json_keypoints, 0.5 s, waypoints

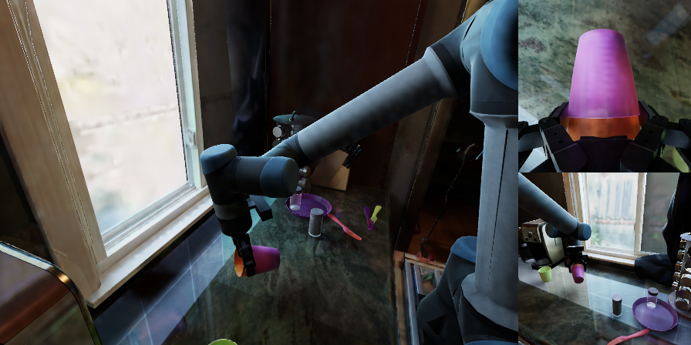R 476 97 92, -16 -12 -98, -69 72 2, 74. Camera 240 528 551, 39 -83 -40, -90 -43 1
{"arm": {"points": [495.3, 110.9, 210.0, 508.7, 62.7, 91.3, 444.1, 130.7, 93.5]}}

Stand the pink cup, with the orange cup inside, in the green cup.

{"arm": {"points": [455.4, 130.8, 249.8, 478.6, 137.4, 129.2, 436.1, 169.8, 134.8]}}
